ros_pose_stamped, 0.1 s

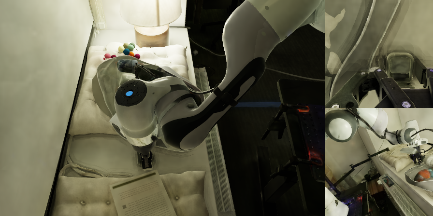R 678 152 14, -4 -5 -100, -27 96 -4, 48. Camera 582 513 744, 8 -62 -78, -99 -13 0
pose: {position: {x: 0.6784, y: 0.1522, z: 0.0137}, orientation: {x: 0.136, y: -0.990, z: 0.024, w: 0.026}}
gripper: {position: 0.0477}

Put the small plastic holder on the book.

pose: {position: {x: 0.6799, y: 0.1532, z: 0.0136}, orientation: {x: 0.137, y: -0.990, z: 0.023, w: 0.024}}
gripper: {position: 0.0435}
